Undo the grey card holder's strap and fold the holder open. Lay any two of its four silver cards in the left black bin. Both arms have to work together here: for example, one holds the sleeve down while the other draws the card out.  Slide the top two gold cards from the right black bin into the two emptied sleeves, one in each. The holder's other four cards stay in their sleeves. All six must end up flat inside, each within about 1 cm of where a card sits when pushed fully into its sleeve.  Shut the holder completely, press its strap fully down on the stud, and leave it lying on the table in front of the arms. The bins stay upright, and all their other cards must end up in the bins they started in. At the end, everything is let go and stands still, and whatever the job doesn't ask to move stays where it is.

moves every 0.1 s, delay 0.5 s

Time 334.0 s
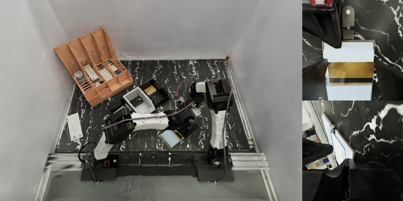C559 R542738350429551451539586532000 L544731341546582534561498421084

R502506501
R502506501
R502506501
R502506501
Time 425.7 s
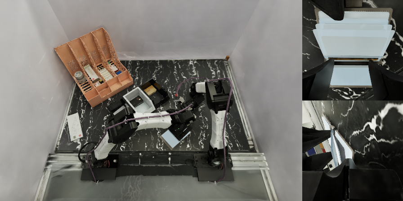C559 R542738350429550450539586532000 L534737335526594522566500424061

R501505502 L499501497
R501505502
R501505502
R501505502
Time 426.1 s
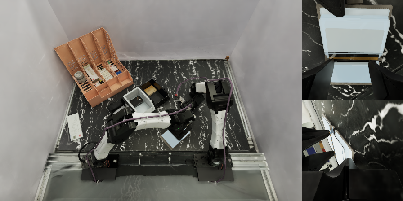C559 R542738350429550450539586532000 L533735334526594522566500425061

R501505502
R501505502
R501505502
R501505502
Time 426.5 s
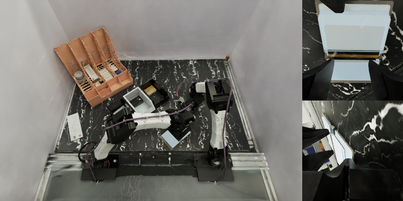C559 R542738350429550450539586532000 L532735334525594522566500425061

R501505502
R501505502
R501505502
R501505502
R501505502
R501505502 L501501501
R501505502 L501502502
R501505502 L501502502
R501505502 L501503503
R501505502 L502503503
R501505502 L503503503
R501505502 L504503503
R501505502 L504503504
R501505502 L505503504
R501505502 L506503504
R501505502 L506503505
R501505502 L505504504
R501505502 L504505504
R501505502 L503506503
R501505502 L503506504
R501505502 L502506503
R501505502 L500506502
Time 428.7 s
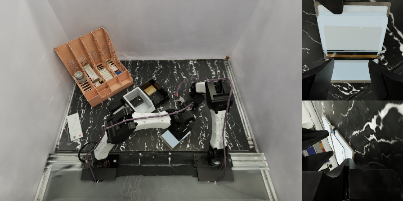C559 R542738350429550450539586532000 L533735334526594521565499424061

R501505502 L499504502
R501505502 L500501502
R501505502 L500500502
R501505502
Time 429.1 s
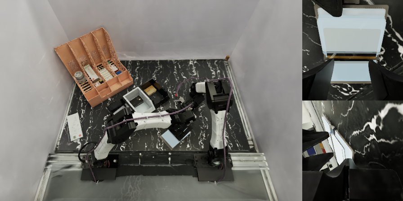C559 R542738350429550450539586532000 L534735334526594521565499424061

R501505502
R501505502
R501505502
R501505502
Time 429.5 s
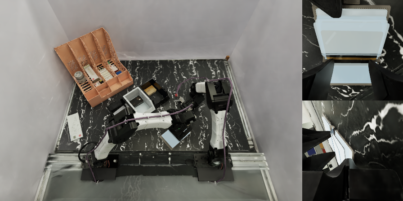C559 R542738350429550450539586532000 L534736334525594521566499424061

R501505502 L498498499
R501505502 L496496497
R501505502 L494489495
R501505502 L493482494
R501505502 L492477494498485497500
R501505502 L491472494497469495500
R501505502 L490467493495455493500
R501505502 L488466494495447492500
R501505502 L485470492495443492509
R501505502 L482474491495440492509
R501505502 L479482490495439492507
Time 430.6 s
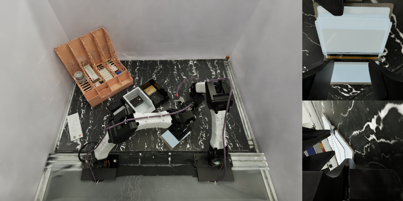C559 R542738350429550450539586532000 L533735333523595521574497433061

R501505502 L475491490495439493500
R501505502 L475501489495441495500
R501505502 L478506490495443495500
R501505502 L482507493496449496500
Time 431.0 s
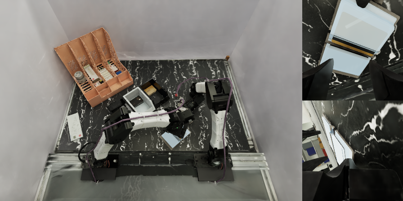C559 R542738350429550450539586532000 L531729333519595526595490470069

R501505502 L484506495497455496500
R501505502 L486502496498466498500
R501505502 L486502496499475499500
R501505502 L486501495500484501500
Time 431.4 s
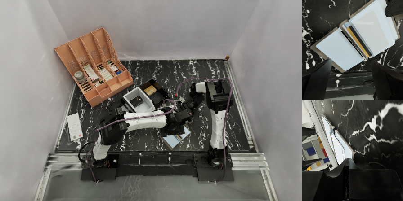C559 R542738350429550450539586532000 L528729331510595528596483523070

R501505502 L485501495501490503500
R501505502 L486499495501494503500
R501505502 L485499495501496504500
R501505502 L485499495501497504500
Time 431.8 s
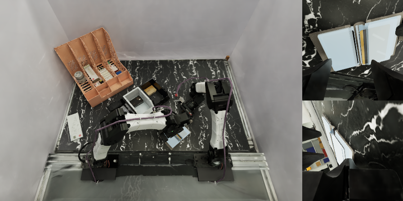C559 R542738350429550450539586532000 L527731331506596527581479555070

R501505502 L487498495501498504500
R501505502 L491496497
R501505502 L495495499
R501505502 L498497501
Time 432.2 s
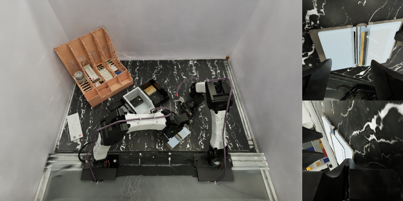C559 R542738350429550450539586532000 L527731331505596527576479561070

R501505502
R501505502
R501505502 L500502500
R501505502
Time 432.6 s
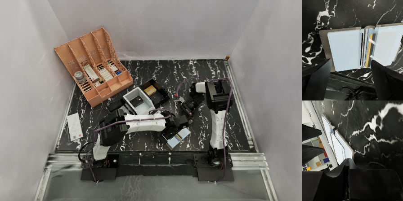C559 R542738350429550450539586532000 L524731329501596528576481562070

R501505502
R501505502
R501505502
R501505502
R501505502
R501505502 L500505500
R501505502 L500509500
R501505502 L500512500
R501505502 L502512500
R501505502 L504510501
R501505502 L505509501
R501505502 L506508501
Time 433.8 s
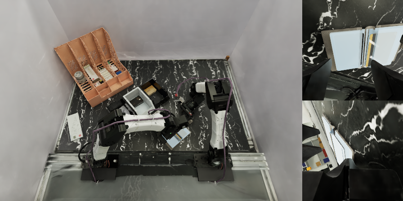C559 R542738350429550450539586532000 L523731329500596528576481562070

R501505502 L505509501
R501505502 L504510501
R501505502 L504510501
R501505502 L504511500
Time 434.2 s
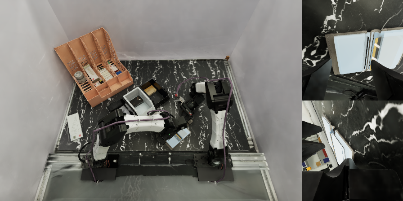C559 R542738350429550450539586532000 L522733329500596528576482562070

R501505502 L504511500
R501505502 L503512500
R501505502 L503511501
R501505502 L503510501
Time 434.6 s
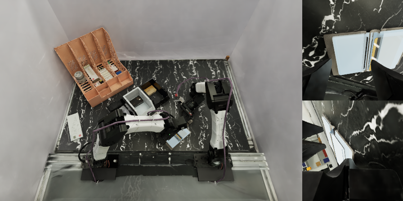C559 R542738350429550450539586532000 L522734329501596529576481562070

R501505502 L503510500
R501505502 L503510500
R501505502 L503510500
R501505502 L502509500
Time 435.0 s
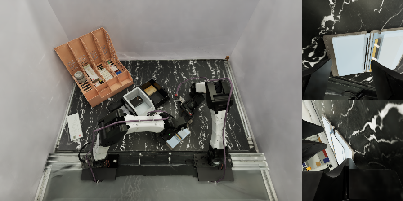C559 R542738350429550450539586532000 L523734329501596529576480562070

R501505502 L502505500
R501505502 L502502500
R501505502 L502502500
R501505502 L502502500
